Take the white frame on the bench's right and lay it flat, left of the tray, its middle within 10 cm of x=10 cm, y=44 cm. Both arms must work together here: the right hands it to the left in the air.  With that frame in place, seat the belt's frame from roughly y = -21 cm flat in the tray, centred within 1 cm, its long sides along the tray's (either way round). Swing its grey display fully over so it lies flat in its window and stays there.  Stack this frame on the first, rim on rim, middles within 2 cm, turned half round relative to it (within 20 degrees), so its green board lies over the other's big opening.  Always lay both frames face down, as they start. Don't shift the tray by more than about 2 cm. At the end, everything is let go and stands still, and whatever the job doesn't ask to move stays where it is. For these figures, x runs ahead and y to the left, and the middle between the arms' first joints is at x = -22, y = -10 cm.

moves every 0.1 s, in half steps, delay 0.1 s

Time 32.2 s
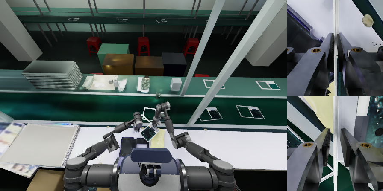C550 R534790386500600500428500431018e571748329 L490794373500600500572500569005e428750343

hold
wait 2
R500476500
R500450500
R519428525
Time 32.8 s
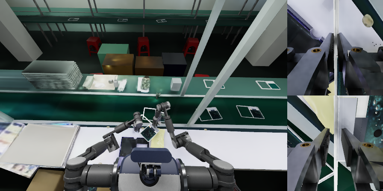C550 R535788386501600499427500431019e571747331 L490794373500600500572500569005e428750343

R539420544
R527448531502456501500
R507484512500414500500
R506498505501408498500
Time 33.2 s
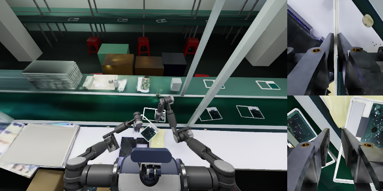C550 R538775391499600499455499411019e576739339 L490794373500600500572500569005e428750343

R507500504501406498500
R507500504501406498500
R507500504503406499500e557476528
R507500504503406499500e557474528
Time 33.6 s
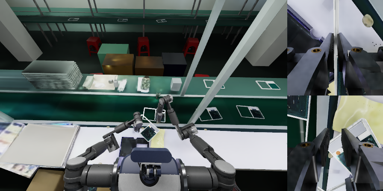C550 R538776390498600499528500404019e585736344 L490794373500600500572500569005e428750343

R513500506502406496500
R509498504501406498500
R505498503501406498500
R505500503501408498500
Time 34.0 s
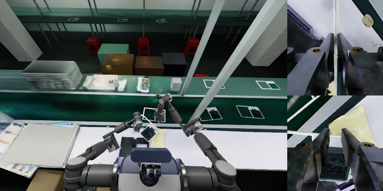C550 R539776391499600499581500442019e593731348 L490794373500600500572500569005e428750343

R505498503501408498500
R505498503501406498500
R505498503500406500500
R505500503500406500500
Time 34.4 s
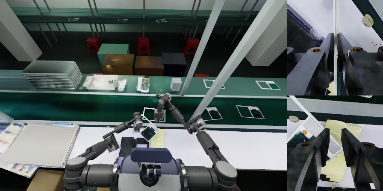C550 R539776391500600499599500513019e599726351 L490794373500600500572500569005e428750343

R505500503503406499500
R504498502503406499500
R504498502500406500500
R504500502501450498500
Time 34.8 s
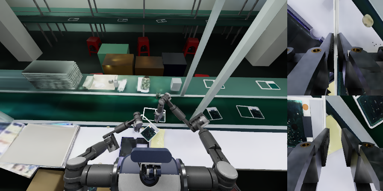C550 R539776391499600500556501583019e603721354 L490794373500600500572500569005e428750343

R504500502501494498500
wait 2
L499500502e502498501
L496498507e500498500
L494496513501502498495e500500500
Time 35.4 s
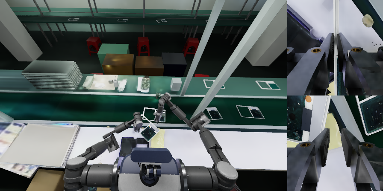C550 R539776391500600500553500585019e604719354 L490794373500600500573500569005e428750343

L491494518501504498495e496502498
L486492524502506496495e496502500
L482490531503506495495e492504498
L476490535504506497495e492504498
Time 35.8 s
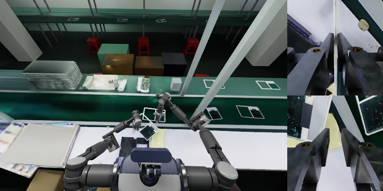C550 R539776391500600500553500585019e604719354 L488792378503600501576497565005e427750343

L472490538504508497495e490504497
L468490542504508496495e488506496
L460488545504508496495e487506496
L455488547504508496495e485506495
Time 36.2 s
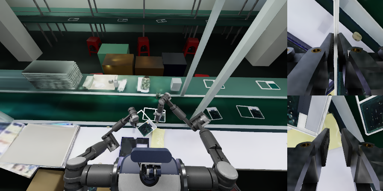C550 R539776391500600500553500585019e604719354 L482789386505600504580493560005e425751342

L447488549506508496495e485508495
L440490549506510496495e484510492
L434490548506510496495e484510492
L426492546507510499495e484510492
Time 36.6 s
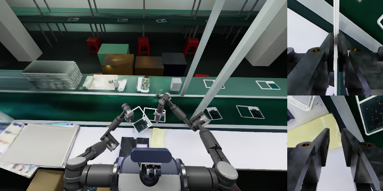C550 R539776391500600500553500585019e604719354 L470787397509599509585488552005e423752341

L421494541507510499495e485510490
L416494539507510499495e485510490
L409496535506508501495e485508490
L401500529505508503495e485508490
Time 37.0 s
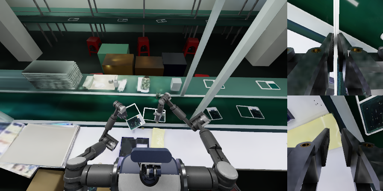C550 R539776391500600500553500585019e604719354 L450785407510599514590485542005e419754339

L397502523505510503495e485510490
L394504517504510504495e486510488
L392508507504508506495e486510488
L391510500502508505495e486510488
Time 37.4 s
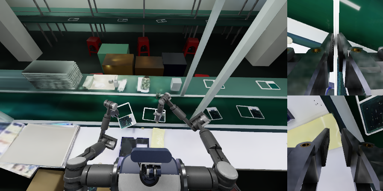C550 R539776391500600500553500585019e604719354 L431786410508598517593487533005e416756337

L388512491502510505495e486508488
L389512485500510504495e488508488
L393516476499508506495e490508488
L395516468499508506495e490508488
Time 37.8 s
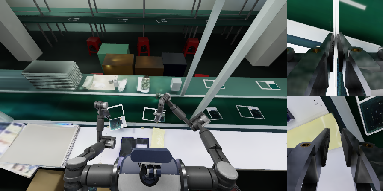C550 R539776391500600500553500585019e604719354 L404788408504598517597492524005e414758334

L399520461496508504495e490508488
L403520457496508504495e489506490
L410520451496508504495e490508488
L416522445496508504495e493508488
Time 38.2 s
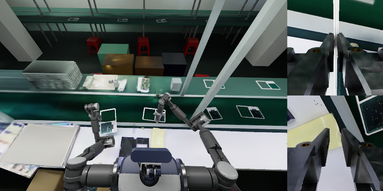C550 R539776391500600500553500585019e604719354 L384793399501599514599497515005e412760332

L420522440494508504495e493508488
L428520438492506503495e494506490
L434520439493506501495e494506490
L441520439493508501495e495506491
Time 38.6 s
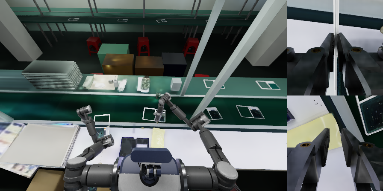C550 R539776391500600500553500585019e604719354 L370796387500599510600500509005e411761330

L448518438493506501495e495506491
L456518440496506500495e498506490
L461516443496506500495e497506492
L468514446494504499495e496504494
